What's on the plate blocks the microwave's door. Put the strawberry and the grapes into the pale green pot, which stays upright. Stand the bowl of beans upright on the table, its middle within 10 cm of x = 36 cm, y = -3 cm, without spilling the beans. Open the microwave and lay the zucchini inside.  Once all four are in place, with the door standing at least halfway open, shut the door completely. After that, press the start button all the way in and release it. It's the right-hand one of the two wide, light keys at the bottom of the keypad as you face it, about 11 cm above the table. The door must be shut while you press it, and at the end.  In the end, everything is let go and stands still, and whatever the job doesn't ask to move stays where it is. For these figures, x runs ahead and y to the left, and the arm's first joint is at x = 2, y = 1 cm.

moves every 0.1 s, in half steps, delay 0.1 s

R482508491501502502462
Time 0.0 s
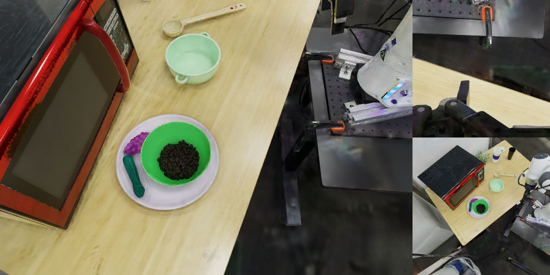C563 R560592365525594477493478403087e660499385

R463518485500504504462
R438530476501506506464
R421538464499510507474
R419538461499510507483
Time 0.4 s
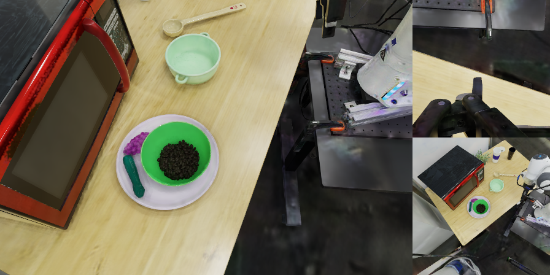C563 R556594364522595477492478403062e657498384

R413538457500510504493
R410536457501512506500
R405536455499512507500
R402538454499512507500
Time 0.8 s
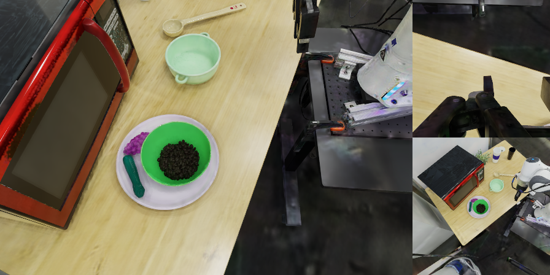C563 R545600360517596476489478403050e647494384

R402538454499512507500
R402538454499512507500
R402540454499512507500
R400540455499512507500
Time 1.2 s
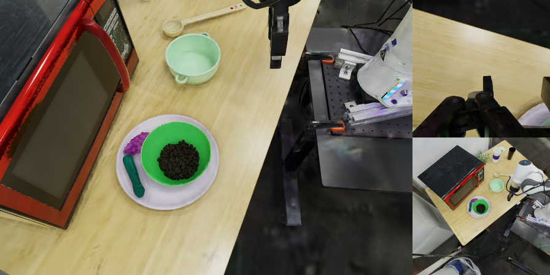C563 R533606355512596476486478404050e634492382

R400540455499512507500
R399540453499512507500
R399540453497514508500
R401540452497514508500
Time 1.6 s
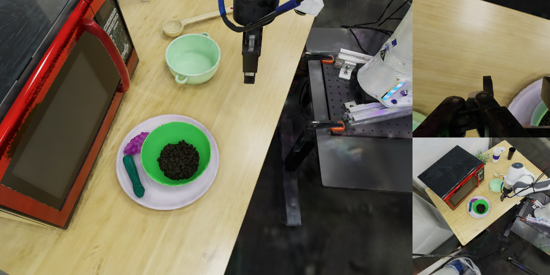C563 R519613349506597476482477404050e619491380

R401542452497514508500
R399542453497512508500
R399540453498512510500
R405538455497512508500
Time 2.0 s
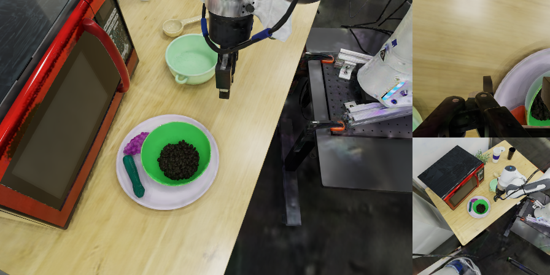C563 R506619344501597476478476405050e606493378

R414534459499512507500
R425528464499510507500
R437522470498508505500
R447516476498508505500
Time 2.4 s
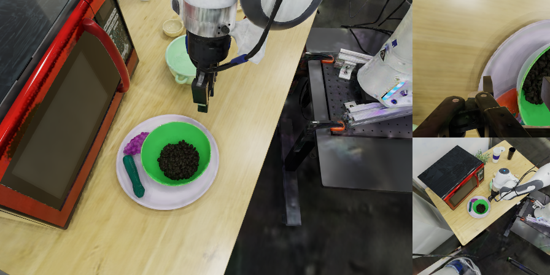C563 R497624339497597475475475406050e597496376

R456512480500506504500
R461508482500506504500
R467506483500506504500
R468504485500506504500
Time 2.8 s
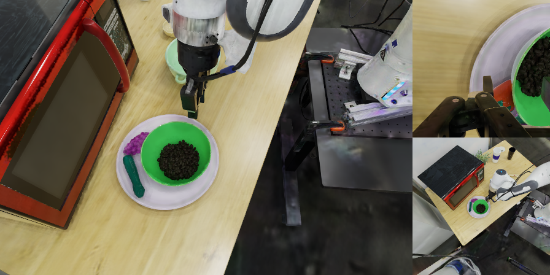C563 R492626338496597475474475407050e592498375

R469504487500504504500
R470506486500504504500
R474504489
R479502490
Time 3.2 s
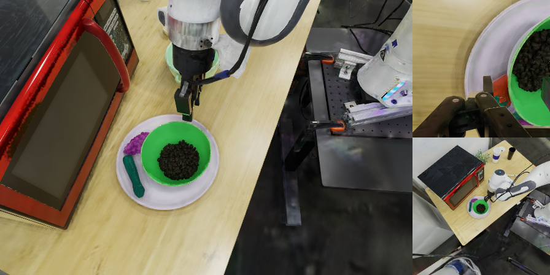C563 R490627337495597475473474407050e590499375

R485500492
R487498493
R487496493
R490496494
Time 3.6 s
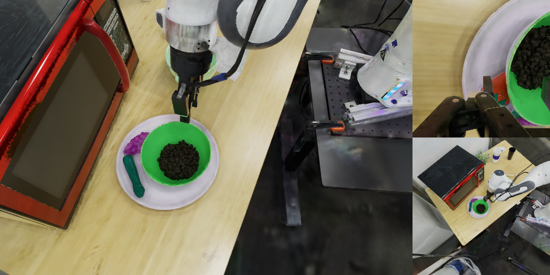C563 R489627336494597475473474407050e589500374

R494498497
hold
hold
hold
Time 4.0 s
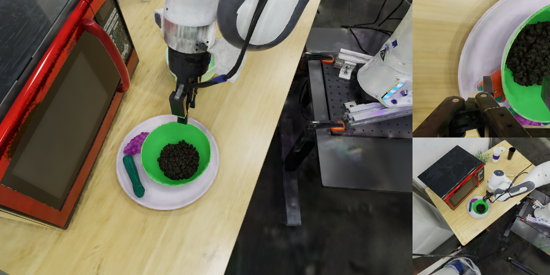C563 R488627335493597475472474408050e588500374

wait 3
R499520503
R499540503
R498554501
R499558498
R500552496
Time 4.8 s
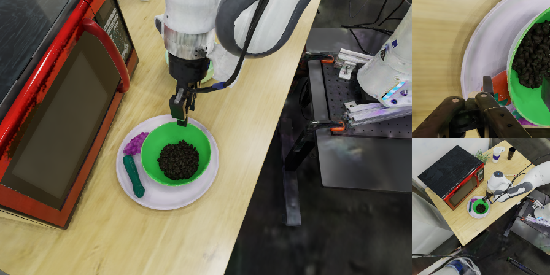C563 R487633336493597476471475408050e585502374

R500534496
R499524494
R498518492
R497516490
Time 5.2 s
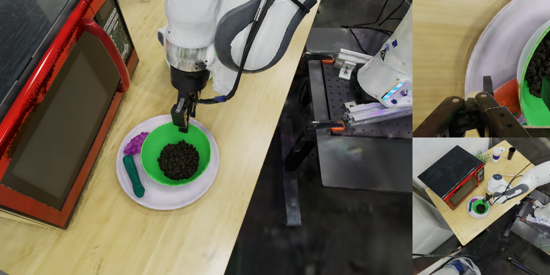C563 R487638336493597476471476408050e582504373

R497518490
R498514492
R498514492
R498514492
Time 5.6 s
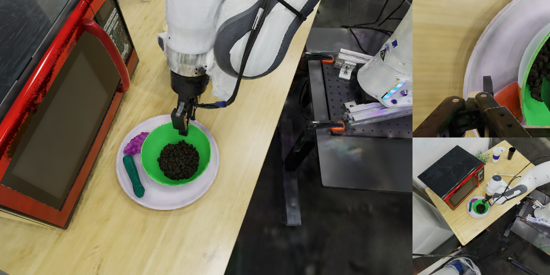C563 R487641335493597477471476407050e580505372

R498512492
R499508494
R499504494
R500500496
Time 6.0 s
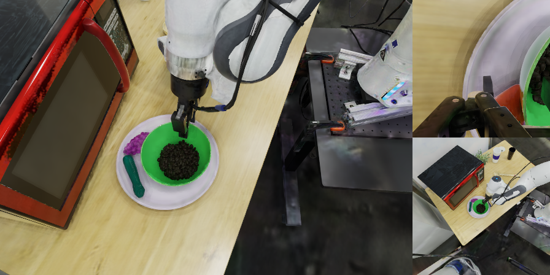C563 R487642335493597477471476407050e579506372

R500498496
R500498496
hold
R502500499500500500460
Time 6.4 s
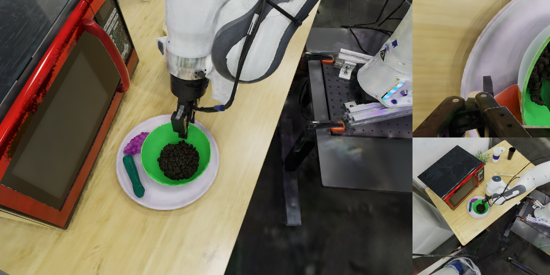C563 R487642334493597475472474408050e579506372

R500500500500500500460
R500500500501500502460
R501500502501500502461
R501500502500500500471
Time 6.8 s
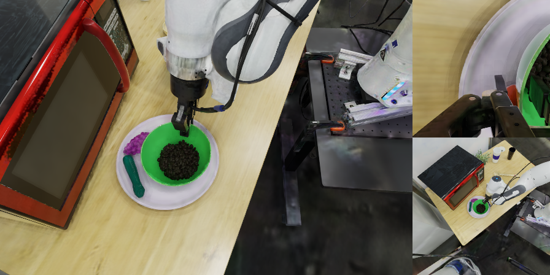C563 R487642334493597475472474407024e579506372

R504502503502500499480
R504502503502500499490
R505502504
R505504506
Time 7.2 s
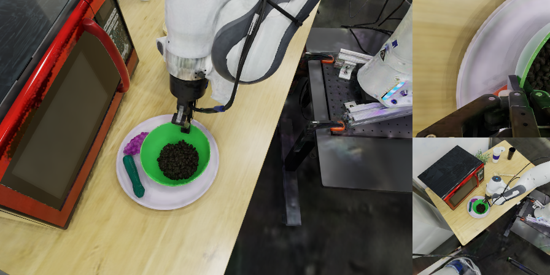C563 R486642333492597475473474407004e579506372

R505504506
R505504506
R505504506
R505504506
R505504506
R508484507
R511462508
R517438511
R523414515
R541408531
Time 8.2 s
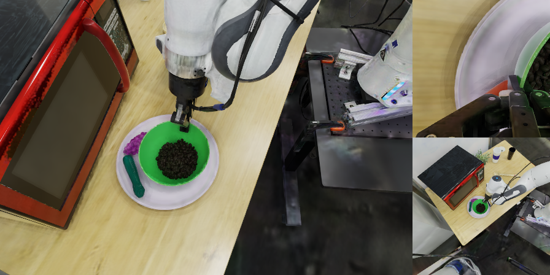C563 R486639333491596475473473407003e581505372

R556412547
R573438568
R584462583
R585478586
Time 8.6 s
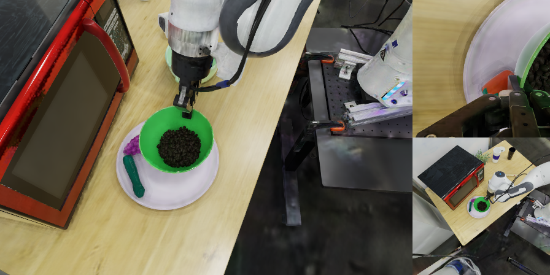C563 R490630339491597475472474407003e589500375

R586486588
R584488587
R584486587
R566484563
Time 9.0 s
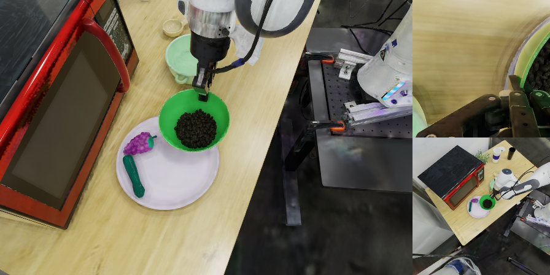C563 R498631350493597476472475407003e595497377

R564482563
R565482565
R571486576
R559484562
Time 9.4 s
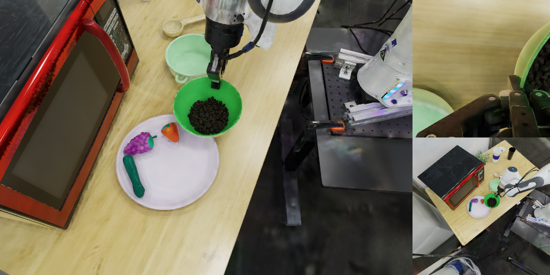C563 R505632360493597476472475407003e601495379

R562484563
R563484564
R569486572
R557484558
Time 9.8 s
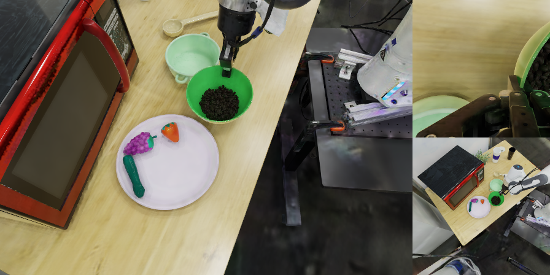C563 R512632369493597477472476407003e606493381

R560484559
R563484560
R568486571
R558486556
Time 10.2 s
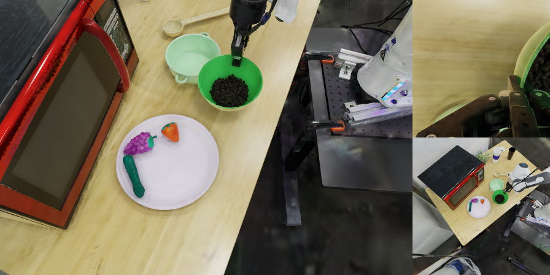C563 R520633380493597477472476407003e611492383

R559486557
R563486560
R567486569
R572490573
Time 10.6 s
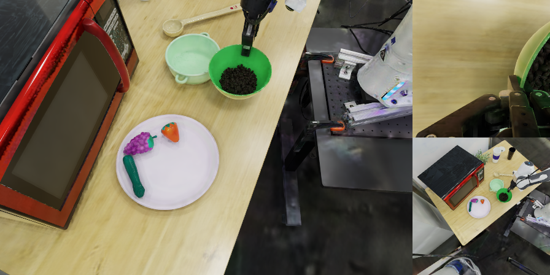C563 R526634389492597477471475407003e615492385

R571490571
R557488549
R548494536
R541500526
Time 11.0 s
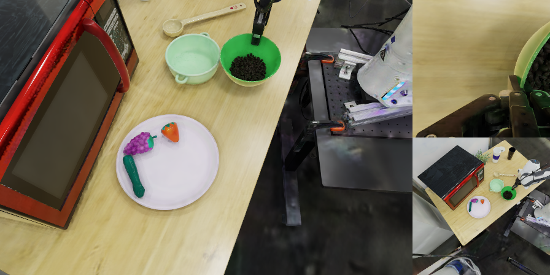C563 R533635399492597477471475407003e619491386

R533498517
R528506515
R523510513
R520514512
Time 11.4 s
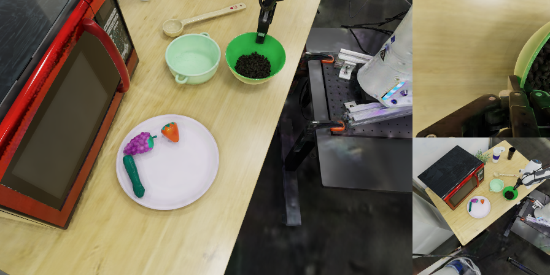C563 R536637401493597476472475407003e619491387

R514512511
R510514511
R505516509
R504518507
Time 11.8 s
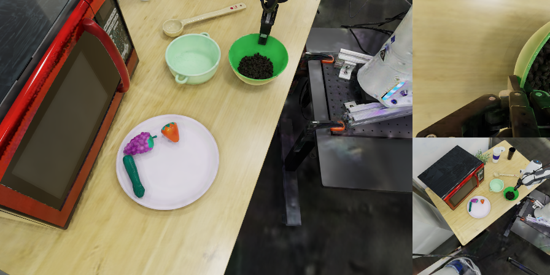C563 R538639402493597475472475407003e618492387

R503520505
R503520505
R501514502
R499508503
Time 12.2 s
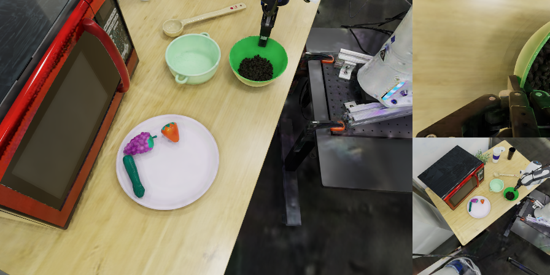C563 R538641402493597475472474407003e615492388

R500504500
R500504500
R500504500
R500504500
R500504500
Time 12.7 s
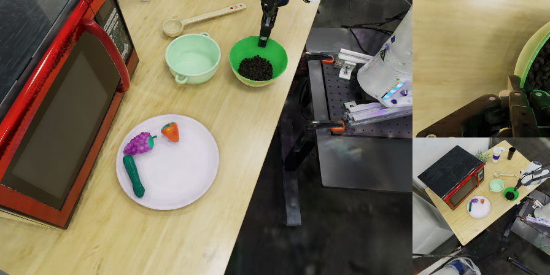C563 R538642402493597475472474407003e615492388

R501504502
R501504502
R501504502
R501504502500500500537
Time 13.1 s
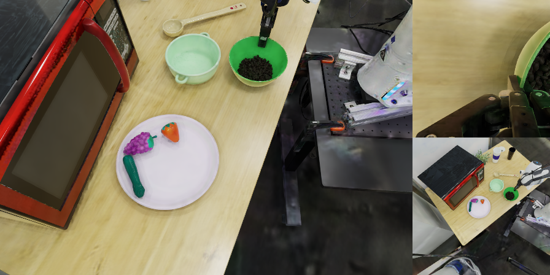C563 R538642402493597475472474407003e615492388

R501504502500500500537
R501502502500500500535
R500498500500500500526
R500472504501496502517
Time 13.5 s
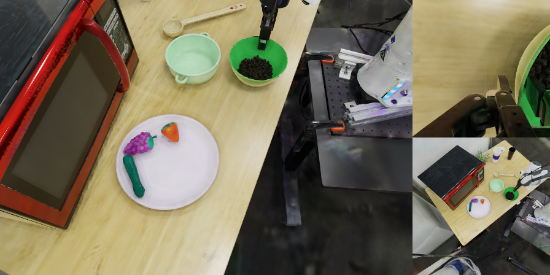C563 R539643403493597476472475407031e614492388

R500450509502490504509
R497424511504484507500
R498402510504482507500
R486406491504482507518
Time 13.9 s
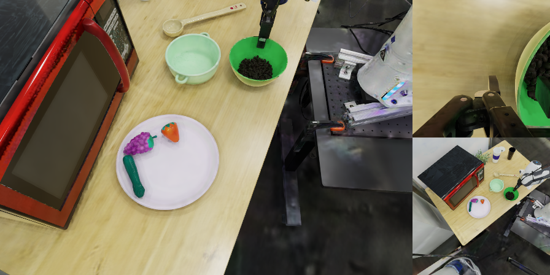C563 R537640404493597478479477405040e617492387

R477416473504482507518
R464442451505482504516
R454466438504484503507
R450482434504486498500
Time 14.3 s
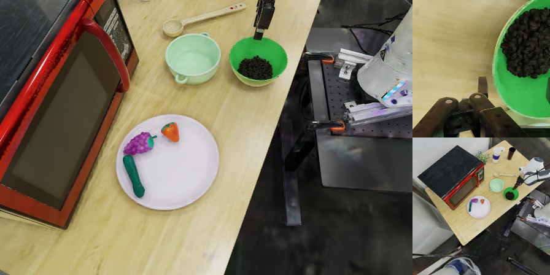C563 R531630400489597480491479403058e624491386

R443490433504486498500
R435496435504488500500
R427500434504488500500
R423502434505490502500
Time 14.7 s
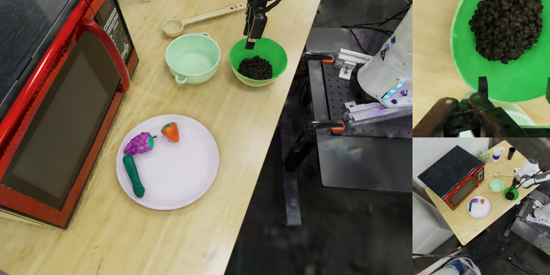C563 R525628390489598481500481402058e621491385

R420504433505490502500
R420504433505490502500
R419504431505488502500
R419504431506488503500
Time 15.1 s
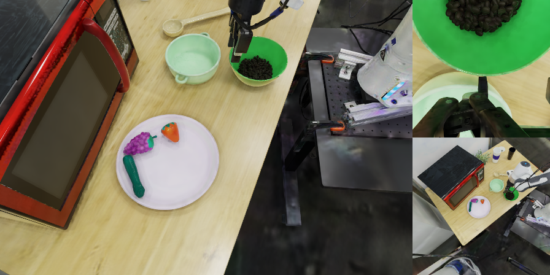C563 R513629379489598483509484402058e612492383

R419504434506488503500
R419504436506488503500
R419504436508488503500
R419502436508488503500
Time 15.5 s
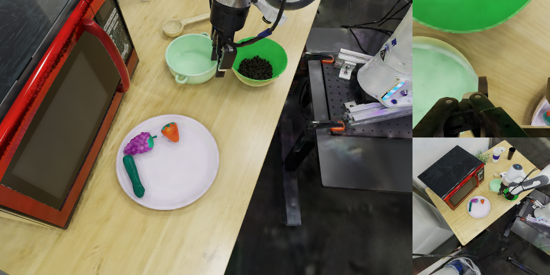C563 R503629368487598484517486402058e603494380

R417502435508488503500
R417502435506488503500
R417502435506488503500
R418502437506488503500
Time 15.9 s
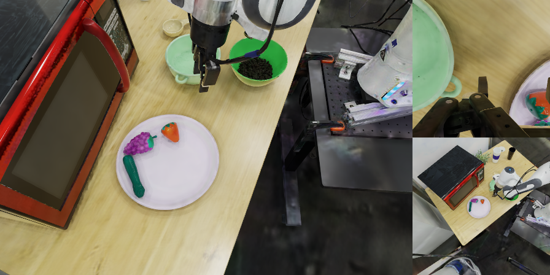C563 R493630359486598486524489404058e596497378

R417502435506488503500
R417502435506488503500
R417504435508488503500
R418506437508488503500
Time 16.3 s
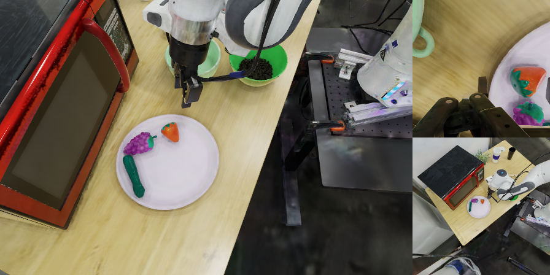C563 R481631347484598487534493406058e586501374

R418508437508488503500
R423512443507490501500
R432514452507492501500
R443514464506494499500
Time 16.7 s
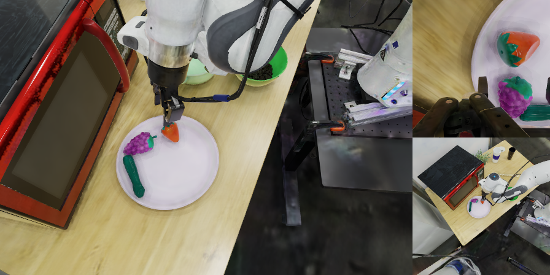C563 R471633337481598488541497409058e579506371

R454512472506496499500
R461506482505496497500
R469504487505498497500
R474502493505498497500
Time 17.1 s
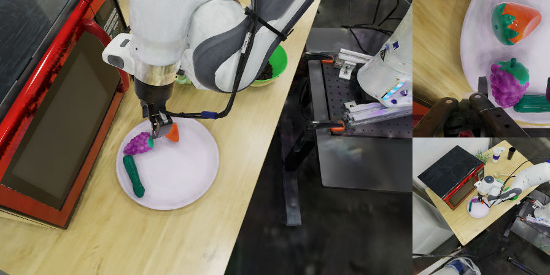C563 R465636332480597488544498410058e573511368

R480500497505500497500
R483500498504500495500
R485500497504500495500
R485500497505500497500
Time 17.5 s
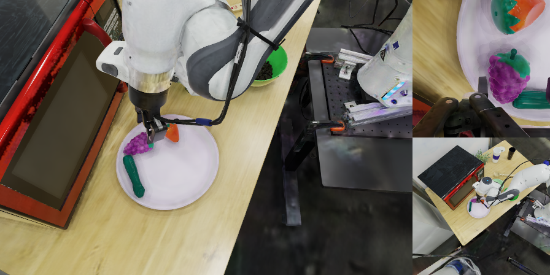C563 R463638330480597488546499411058e571513367

R488498502504500495500
R491494505504502495500
R493490508504502495500
R497488511504502495500
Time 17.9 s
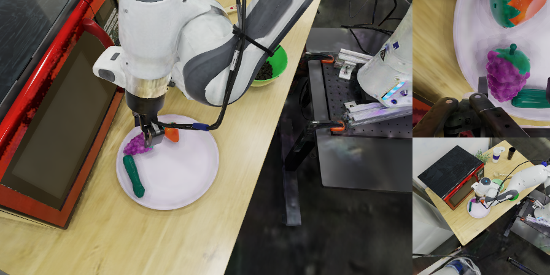C563 R462639329480597489547499412058e570514366

R498488510504502495500
R501488511504502495500
R501488511504504495500
R501492511
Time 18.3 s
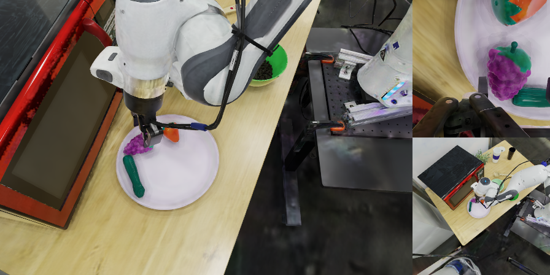C563 R461638329481598490547500412058e570515366

R502494508
R503496505
R502498504
R504498503
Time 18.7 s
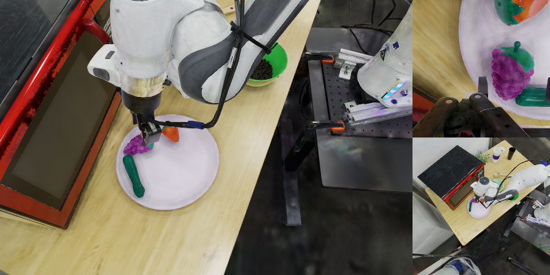C563 R461638330482598491546500411058e570515366

R503498501
R503498501
R504498500
R504498500
R504498500
R504498500
R504498500
R504498500
R504500500
R504500500
R504500500
hold
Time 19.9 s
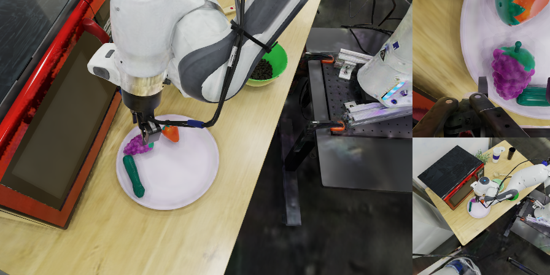C563 R461637330482598491545500411058e570514367

hold
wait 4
R495518498
R493536495
R493536495
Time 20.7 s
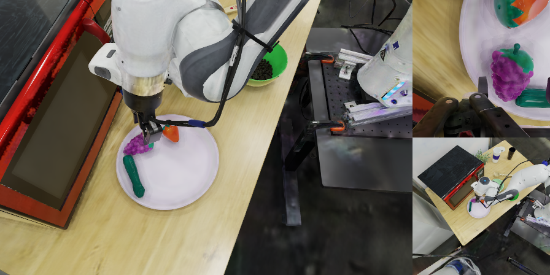C563 R462638330482598491546500411058e570514367

R486546491
R479548490
R475548491
R471540488498502505500
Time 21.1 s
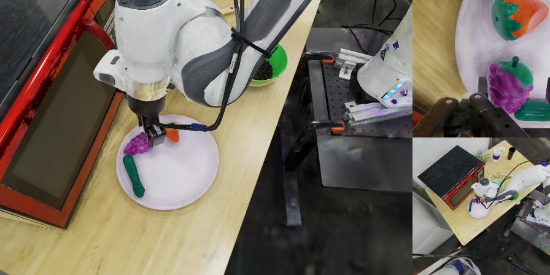C563 R464642330484598492546500411058e568516366

R467536488497502506500
R464534487497502506500
R464532487497502506500
R464532487497502506500
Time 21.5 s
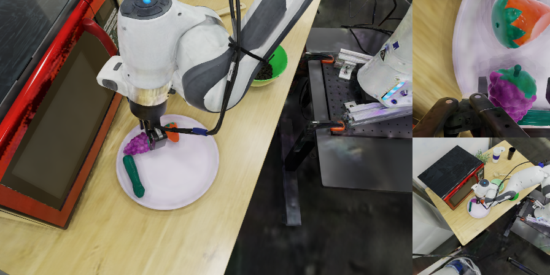C563 R463646330485598492546500411058e567517366

R466532486497502506500
R466534486497502506500
R466528486497502506500
R467524488498502505500
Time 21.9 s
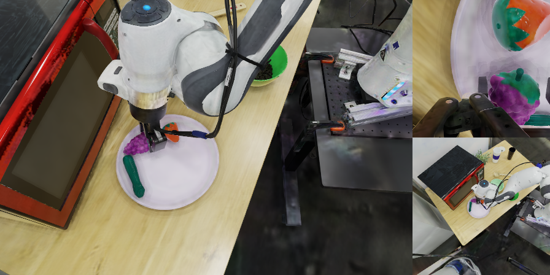C563 R463648330485598492546500411058e566519366

R467518488498502505500
R468516490499502507500
R469514489498502505500
R472514490498502505500
